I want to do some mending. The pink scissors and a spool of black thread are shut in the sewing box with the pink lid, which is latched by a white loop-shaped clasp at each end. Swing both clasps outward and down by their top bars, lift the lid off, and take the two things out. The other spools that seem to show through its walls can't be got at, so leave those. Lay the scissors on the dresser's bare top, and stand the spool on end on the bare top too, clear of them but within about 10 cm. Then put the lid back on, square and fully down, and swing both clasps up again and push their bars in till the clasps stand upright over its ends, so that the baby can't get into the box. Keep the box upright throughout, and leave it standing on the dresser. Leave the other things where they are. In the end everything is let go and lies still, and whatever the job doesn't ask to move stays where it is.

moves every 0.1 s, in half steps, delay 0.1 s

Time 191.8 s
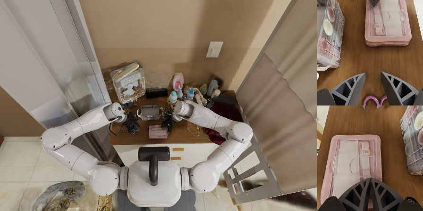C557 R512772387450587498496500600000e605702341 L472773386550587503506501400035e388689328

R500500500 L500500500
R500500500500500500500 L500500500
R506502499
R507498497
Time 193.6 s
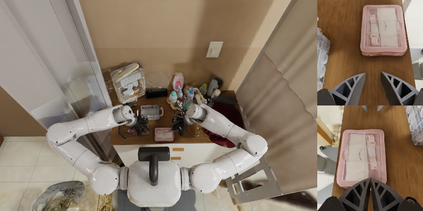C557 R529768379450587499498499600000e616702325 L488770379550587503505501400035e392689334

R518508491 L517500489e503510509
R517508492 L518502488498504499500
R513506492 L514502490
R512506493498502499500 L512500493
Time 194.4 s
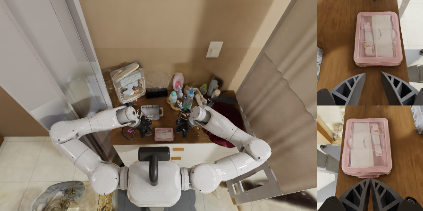C557 R535770377450587500499500600000e618703320 L493770377550587502504501400035e394690337

R502502497 L503500495
hold
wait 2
R496512495 L501510496
R492522494 L503520495499502502500
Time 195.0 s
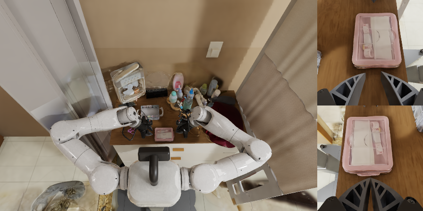C557 R535770377450587500499500600000e618703319 L494770377550587502503501400035e395690338

R492524494 L503524495
R493520496 L504522498
R494514498 L503518499
R494512498 L504514501
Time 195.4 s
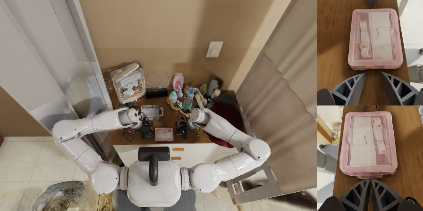C557 R534774376450587500499500600000e618704320 L495774376550587501502500400035e396691339

R491506499 L506508502
R489502498 L507504500
R487500498 L512502501
R484500499 L514500500
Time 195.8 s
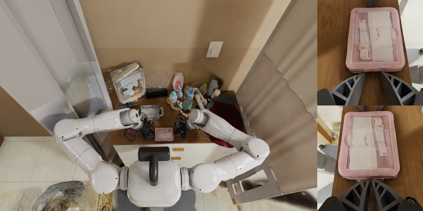C557 R532775376450587500499500600000e618704321 L496775376549587501502500400035e397692341

R488496499 L510494499
R489490495 L510488499
R490476493 L510476499
R491464496 L509462501
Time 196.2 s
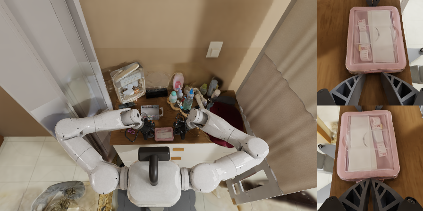C557 R532775377451587500500500600000e617703323 L496775376548588501503499400035e397692341

R473446504 L492442512
R456430512 L476426518
R443432527 L462428535
R436442534 L455436542
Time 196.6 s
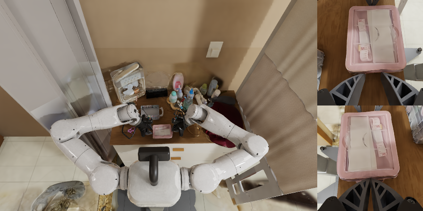C557 R527765379451587500500501600000e615701326 L492765378548588500503499400035e395688338

R438458536 L454452544
R445470533 L462466539
R452480526 L471478533
R468486512 L485486519
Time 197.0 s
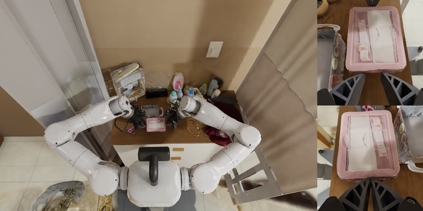C557 R518758387451587500500500600000e609697336 L482758386548588501503499400035e393686333

R471490507 L490490515
R470492509 L487490516
R469492511 L487490516e497510498
R473494508 L491492513e496510499
